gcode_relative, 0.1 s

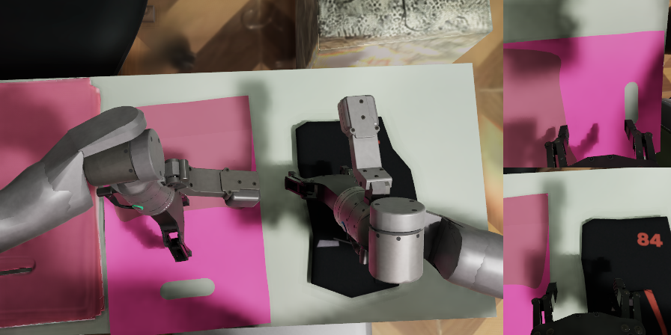R 348 -44 95, 45 23 -86, 14 -97 -18, 72. L 274 153 73, -18 -17 -97, -97 -10 20, 72. Camera 166 52 985, 21 0 -98, 1 -100 0

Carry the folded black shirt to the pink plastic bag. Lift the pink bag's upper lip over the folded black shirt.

T1 G91 G1 X-6.4 Y2.5 Z-4.3 A0.5 B0.1 C-0.1 S72.4
T2 G91 G1 X-11.9 Y-0.6 Z-3.0 A0.1 B0.2 C-0.1 S72.4
